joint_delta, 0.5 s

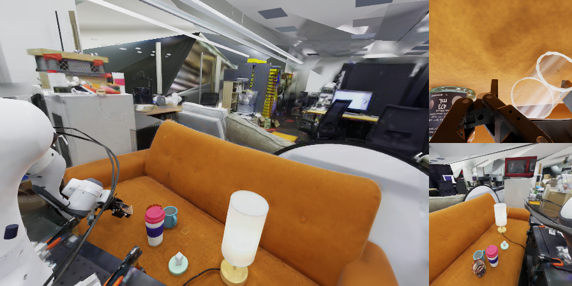R joints 68 100 -33 -69 -21 152 126, 540 305 39, 53 -44 -72, 61 79 -3, 72. Camera -56 -428 799, 88 33 -34, 38 -92 7

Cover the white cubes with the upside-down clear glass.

R451506547575354408596501
